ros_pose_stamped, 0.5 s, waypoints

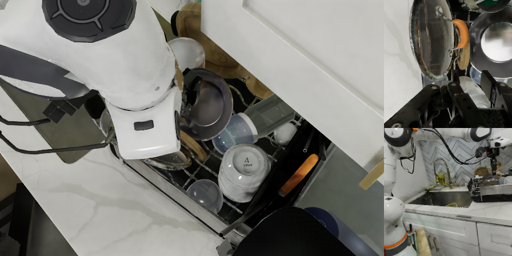R 688 -17 205, 16 15 -98, 67 71 22, 34. Camera 692 -313 780, 3 46 -89, 100 -7 0
pose: {position: {x: 0.6883, y: -0.0174, z: 0.2053}, orientation: {x: 0.370, y: 0.923, z: 0.099, w: 0.049}}
gripper: {position: 0.0342}

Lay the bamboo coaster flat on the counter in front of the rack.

pose: {position: {x: 0.7028, y: -0.0154, z: 0.1697}, orientation: {x: 0.360, y: 0.927, z: 0.103, w: 0.029}}
